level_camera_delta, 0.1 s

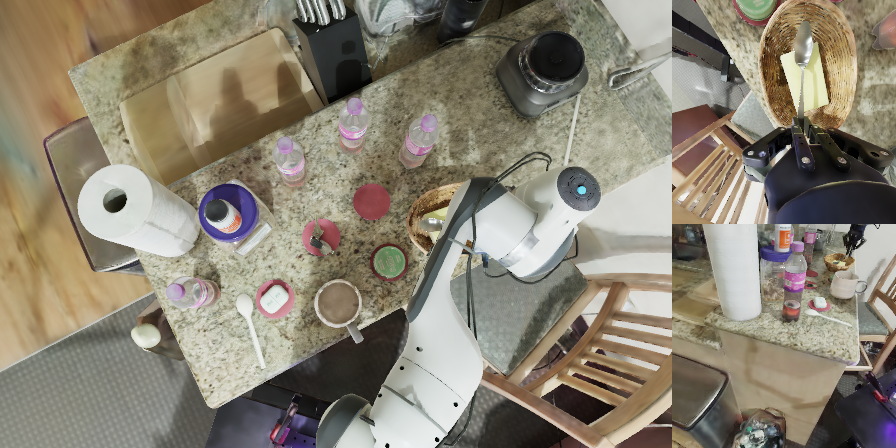R 333 1003 167, -5 100 1, 1 -1 100, 14. Camera 1079, 0 99 16, 100 0 0

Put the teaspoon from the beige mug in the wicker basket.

R500501496499500501486
